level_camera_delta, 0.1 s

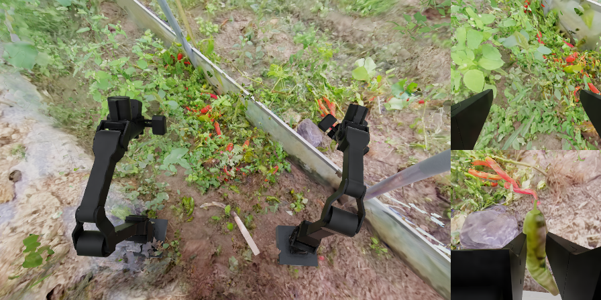R 444 791 485, 33 80 50, 68 17 -71, 15. L -279 696 499, 6 64 76, 100 -1 -7, 86. Camera 996, 0 88 47, 100 0 0

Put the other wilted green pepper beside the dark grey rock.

R546542473484497493495 L500500500500500500500
